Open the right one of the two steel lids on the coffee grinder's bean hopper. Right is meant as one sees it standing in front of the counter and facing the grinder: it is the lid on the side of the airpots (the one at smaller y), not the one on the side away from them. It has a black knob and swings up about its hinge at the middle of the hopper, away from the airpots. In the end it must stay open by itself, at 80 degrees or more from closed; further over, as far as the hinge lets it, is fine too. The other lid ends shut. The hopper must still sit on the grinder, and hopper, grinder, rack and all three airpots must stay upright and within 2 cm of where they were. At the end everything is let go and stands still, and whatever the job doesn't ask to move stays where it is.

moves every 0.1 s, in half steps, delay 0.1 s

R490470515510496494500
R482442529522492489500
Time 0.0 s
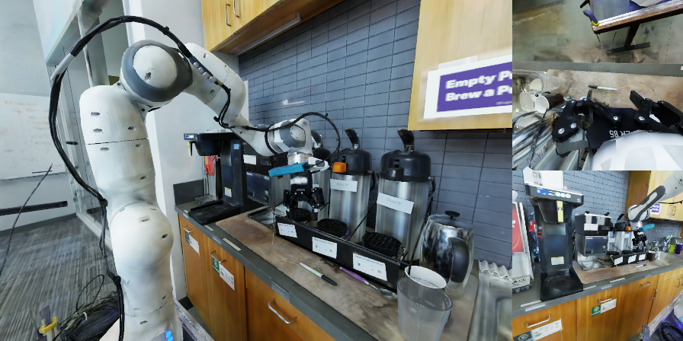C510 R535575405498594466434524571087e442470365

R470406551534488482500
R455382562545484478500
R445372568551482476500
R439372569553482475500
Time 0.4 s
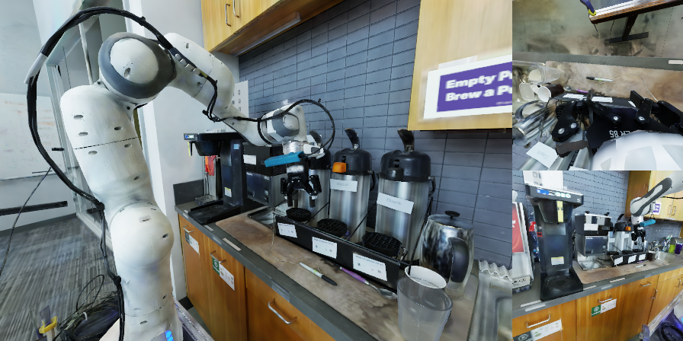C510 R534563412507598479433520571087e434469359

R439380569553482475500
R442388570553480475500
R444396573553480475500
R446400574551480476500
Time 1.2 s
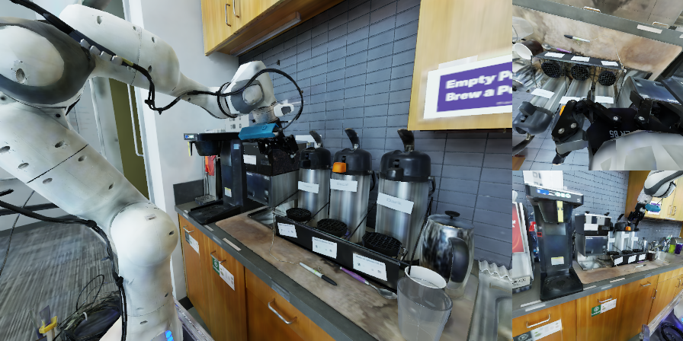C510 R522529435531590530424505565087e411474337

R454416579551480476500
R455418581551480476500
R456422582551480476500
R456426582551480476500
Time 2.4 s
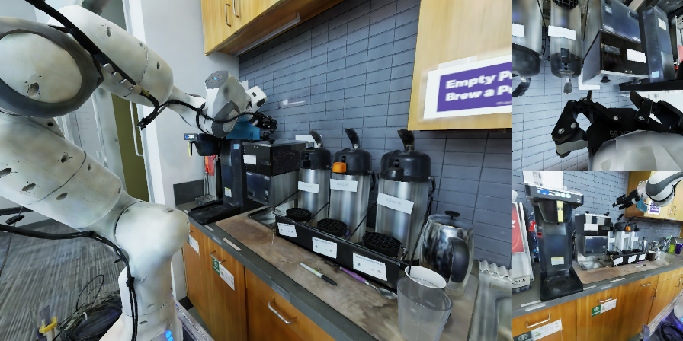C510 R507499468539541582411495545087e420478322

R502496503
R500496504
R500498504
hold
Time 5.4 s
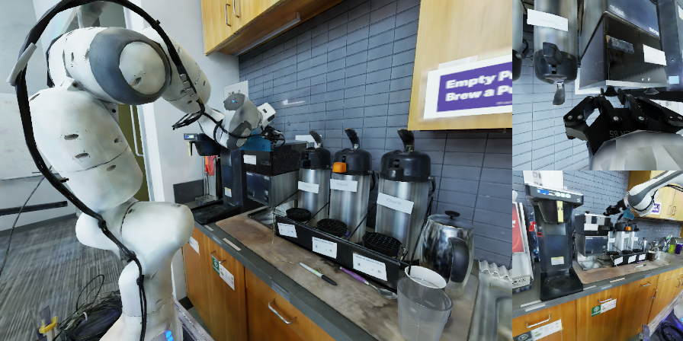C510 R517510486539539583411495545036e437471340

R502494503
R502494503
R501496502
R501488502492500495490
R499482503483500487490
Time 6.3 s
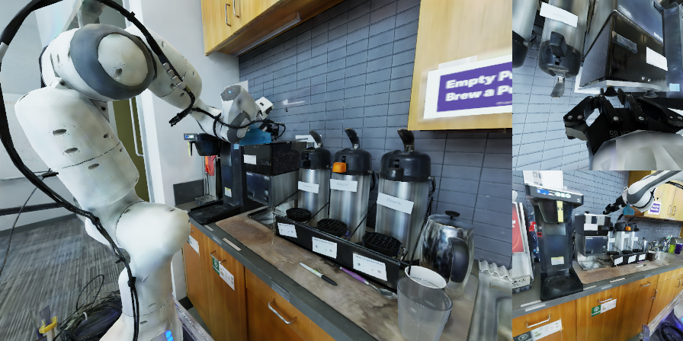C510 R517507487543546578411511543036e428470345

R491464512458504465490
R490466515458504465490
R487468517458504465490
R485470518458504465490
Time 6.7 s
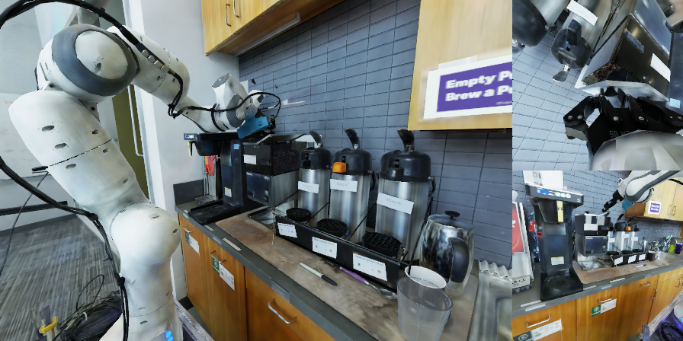C510 R515502489552553567415536538036e419470351

R485472521460504464490
R485474521459504462490
R483476522459504462490
R481478523459506462490
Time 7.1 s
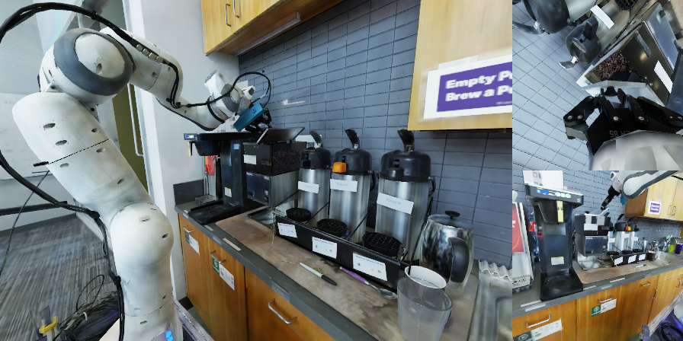C510 R513498491562556555423558527036e415470356

R482480525459506462490
R480482526459506462490
R480484526460504461490
R481486527460504461490
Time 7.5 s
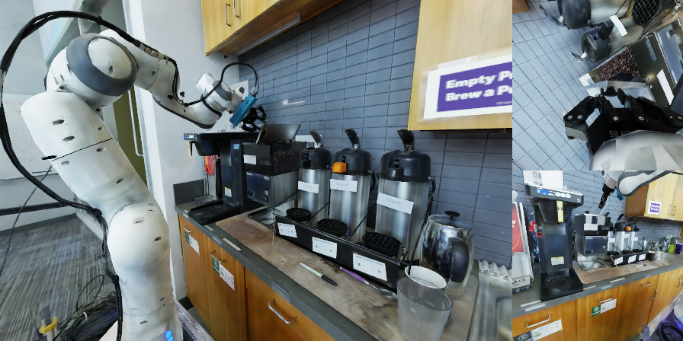C510 R510496495572555542435575513036e414470361

R481490527460504461490
R481492527460504461490
R480494528460504461490
R481496527461504463490
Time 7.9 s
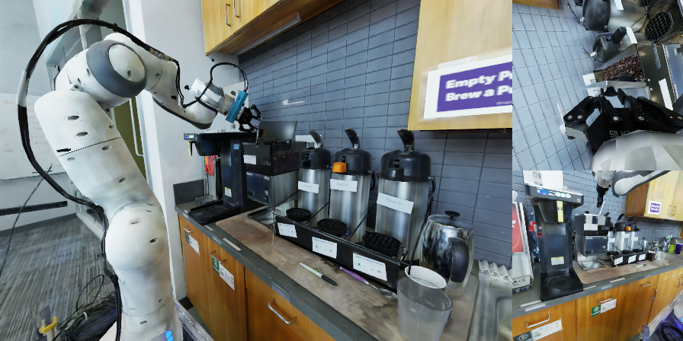C510 R507494498582549530450586495036e416470366

R487498522471502471490
R490500518475502473490
R491500517476502475490
R490502518475500473490
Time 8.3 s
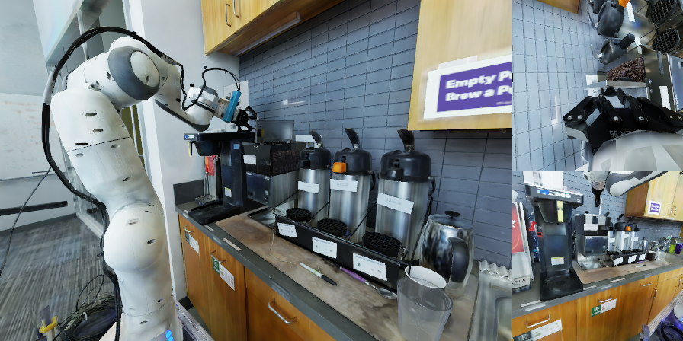C510 R504494501588542522461590482036e419470370

R492502514479500477490
R492502514480500479490
R492502514479500477490
R494502513482500478490
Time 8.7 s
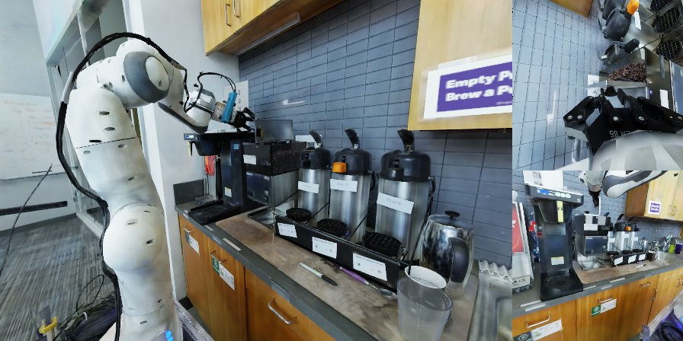C510 R503495503591537518469591472036e423471373

R496502509487500482490
R500500507492500486490
R500500504496500489490
R502500503497500490490
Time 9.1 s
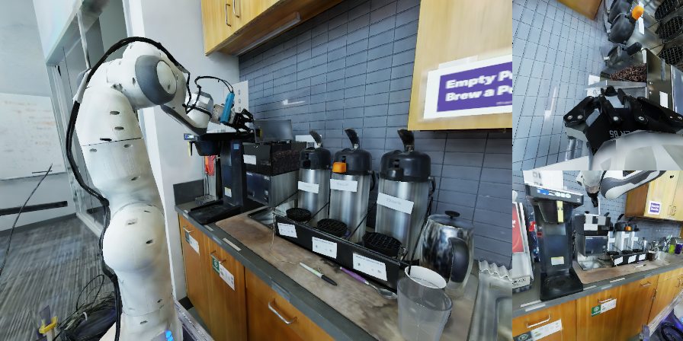C510 R502495504593533516473590467036e425471375

R502500503498498492490
R502500503498498492490
R502500503498498492490
R504500502500498493490
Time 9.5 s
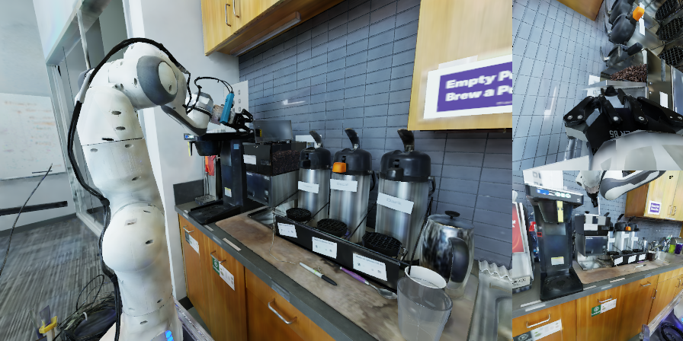C510 R502495504593532515474590466036e425471375

R503498501
R504498500
R502498499502500496540
R500498500502500496540
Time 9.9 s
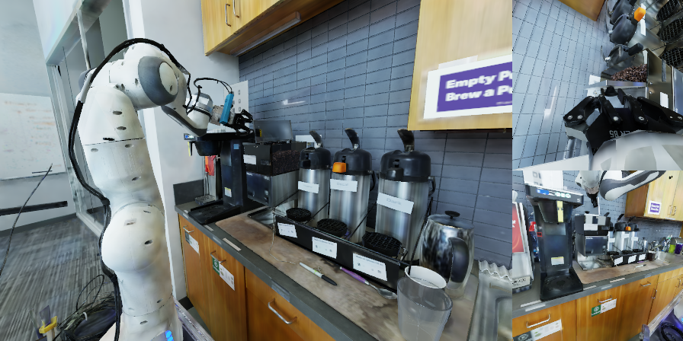C510 R502495504594531515475590465036e426471375

R489484497502500496540
R477478493503500501540
R455456487501500502533
R437438480499502503523
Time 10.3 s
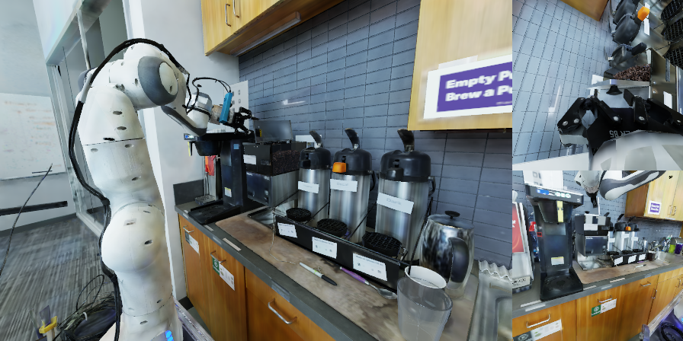C510 R501492505594529517478592466068e425471375

R414418472498502504514
R397408464496504505505
R419438467495504508500
R448472471493504509500
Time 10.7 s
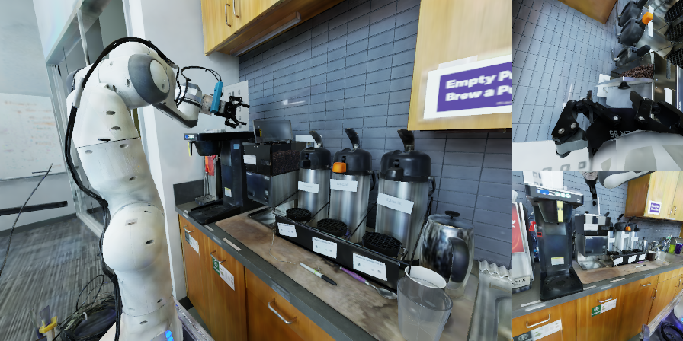C510 R490478505595526518481593468087e421471373

R478504476493504509500
R493520481493504511500
R497522483493504511500
R497522483493504511500
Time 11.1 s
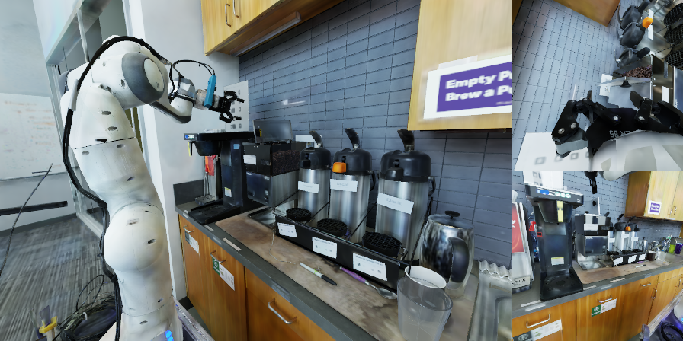C510 R486474503595526518481593468087e418471372

R496516486495504508500
R497508490496502505500
R494504494
R496500498
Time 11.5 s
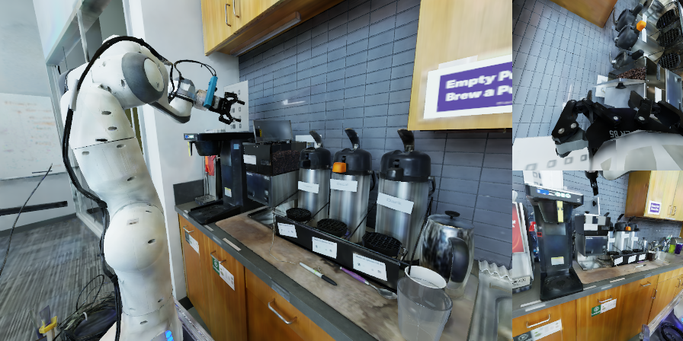C510 R486477502594530516477591466087e418471372

hold
hold
hold
hold
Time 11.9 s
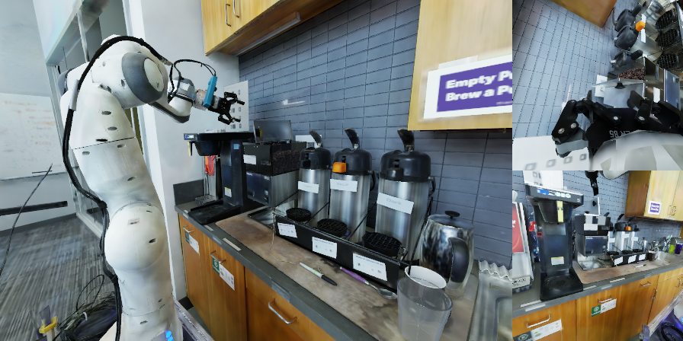C510 R486477501594530516477591465087e418471372

hold
hold
hold
hold
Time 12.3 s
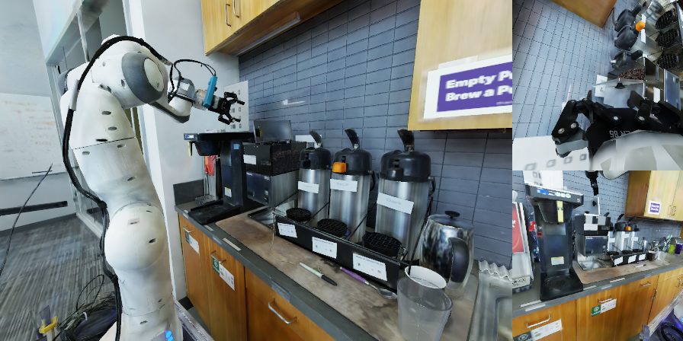C510 R486477501594530516477591465087e418471372

hold
hold
hold
hold
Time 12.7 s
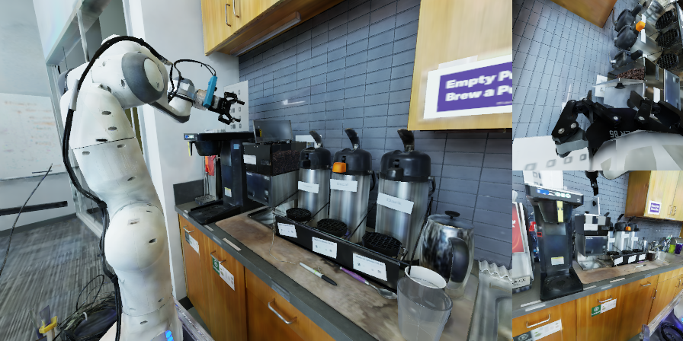C510 R486477501594530516477591465087e418471372

hold
hold
hold
hold
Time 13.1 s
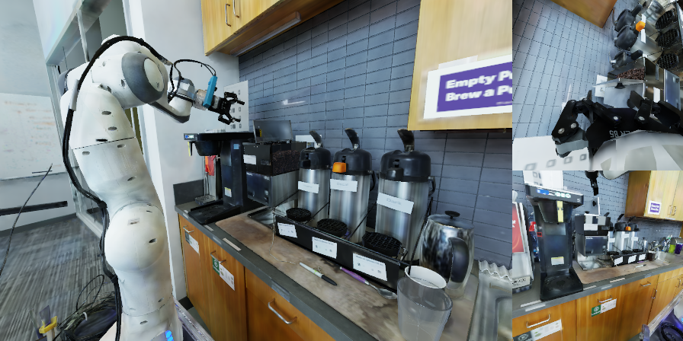C510 R486477501594530516477591465087e418471372

done
